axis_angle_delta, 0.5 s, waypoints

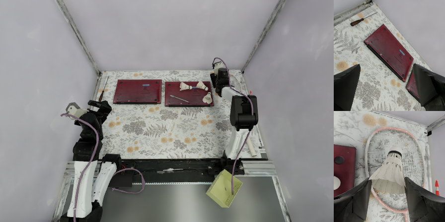R 555 -342 118, 86 -20 -47, 1 -92 40, 52. L 220 344 314, 90 38 -22, 43 -66 61, 87. Camera -185 6 982, 50 2 -86, 0 -100 -2

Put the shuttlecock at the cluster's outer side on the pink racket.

right position: 4.7 -6.3 -3.1; rotation: -0.02 -0.12 -0.99 10.7; gripper: 4.6
left position: 0.0 0.0 0.0
